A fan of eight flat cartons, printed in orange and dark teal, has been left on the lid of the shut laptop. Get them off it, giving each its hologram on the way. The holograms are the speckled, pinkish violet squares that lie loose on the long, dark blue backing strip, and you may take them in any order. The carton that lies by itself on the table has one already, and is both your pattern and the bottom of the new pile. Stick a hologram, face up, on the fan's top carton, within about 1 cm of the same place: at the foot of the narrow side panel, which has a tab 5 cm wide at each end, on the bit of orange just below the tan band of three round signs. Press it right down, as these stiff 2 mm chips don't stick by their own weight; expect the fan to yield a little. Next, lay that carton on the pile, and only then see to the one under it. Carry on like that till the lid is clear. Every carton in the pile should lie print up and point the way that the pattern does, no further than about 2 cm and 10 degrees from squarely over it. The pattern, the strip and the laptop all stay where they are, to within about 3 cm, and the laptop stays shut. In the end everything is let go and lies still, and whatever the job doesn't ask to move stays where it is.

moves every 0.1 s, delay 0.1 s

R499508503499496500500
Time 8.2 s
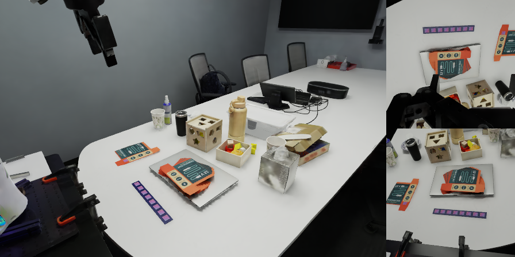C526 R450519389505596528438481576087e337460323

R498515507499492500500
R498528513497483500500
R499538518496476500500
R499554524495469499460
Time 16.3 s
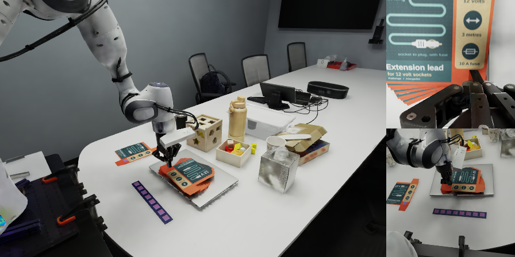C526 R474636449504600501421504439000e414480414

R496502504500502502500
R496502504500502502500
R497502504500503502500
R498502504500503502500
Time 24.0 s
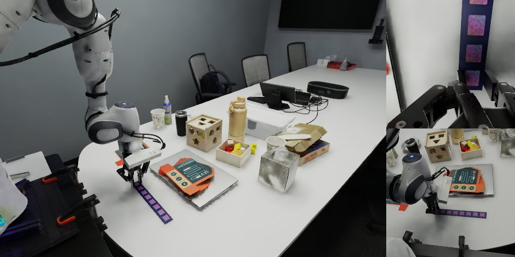C526 R440652439499600500424500435030e416484415

hold
hold
hold
hold
hold
R500501500
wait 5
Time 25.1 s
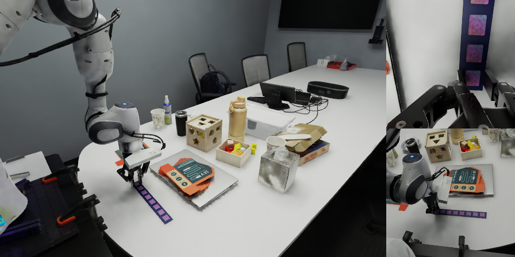C526 R440652439499600500424500435030e416484415

R500502500
R500502500
hold
hold
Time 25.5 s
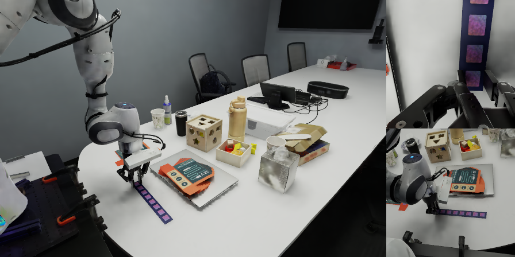C526 R440652439499600500424500435030e416485415

hold
hold
R500501500500500500470
R500501500500500500470
R499502499499500500473
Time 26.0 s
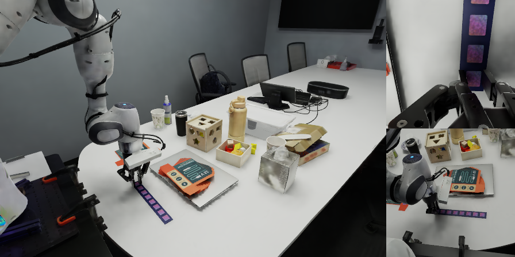C526 R440652439499600501424500435022e416485415

R499502499499500500482
R499502499499500500482
R499502499499500500482
R499502499
R499502499
R499502499
R499502499
R499502499
R499502499
R499502499
R499502499
R499500499
R499498499
R500489499
R501481500
R510467502
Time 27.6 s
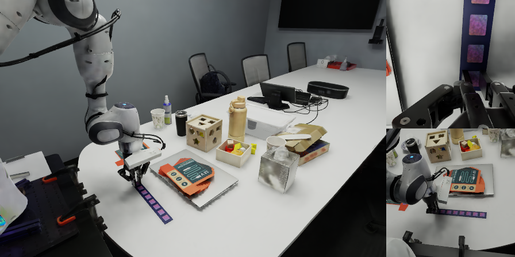C526 R440652439500600500424500436018e416484415

R519453505500501500490
R537443510500503500490
R550438515500504500490
R561447519501505500490
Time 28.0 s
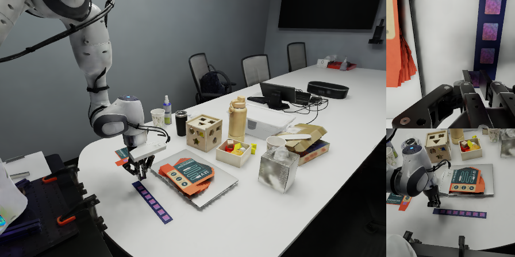C526 R448644442502600500423502436018e413479414

R566457521501506500490
R556476518500504501490
R545490514500503502490
R528502510
